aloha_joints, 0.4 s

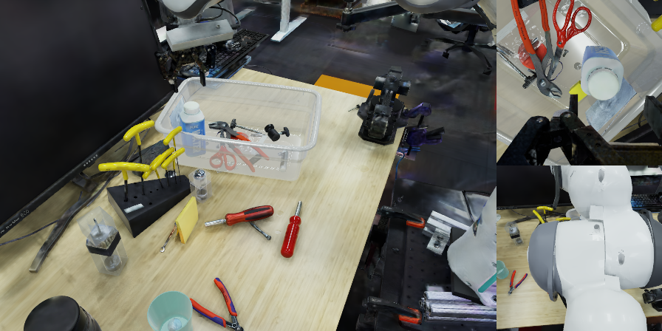R joints -14 36 4 -77 -2 115 32, 721 -144 213, 1 -2 -100, 68 73 0, 66. Camera 294 579 690, 26 -70 -67, -94 -35 0
[-0.244, 0.628, 0.066, -1.336, -0.038, 1.999, 0.551, 0.75]

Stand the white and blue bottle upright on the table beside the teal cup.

[-0.252, 0.658, 0.071, -1.275, -0.028, 1.943, 0.514, 0.75]
